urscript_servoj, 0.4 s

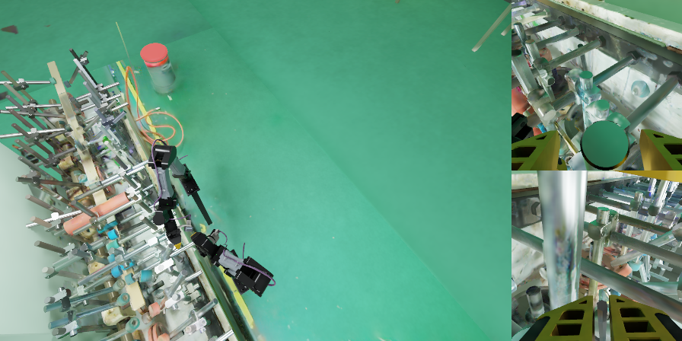R joints 54 96 35 30 -24 -117, 193 61 975, 15 87 -47, -15 49 86, 5. L joints -66 54 6 10 0 106, 107 73 935, 33 -71 -62, 1 66 -75, 49. Camera 8 502 2270, -25 -41 -88, -85 53 0
servoj([0.9345, 1.6788, 0.6160, 0.5197, -0.4107, -2.0361]) # right
rq_move(240) # right
servoj([-1.1533, 0.9387, 0.0961, 0.1718, -0.0081, 1.8479]) # left
rq_move(120) # left

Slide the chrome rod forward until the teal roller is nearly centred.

rq_move(255) # right
servoj([-1.1548, 0.9397, 0.0757, 0.2026, -0.0082, 1.8432]) # left
rq_move(117) # left
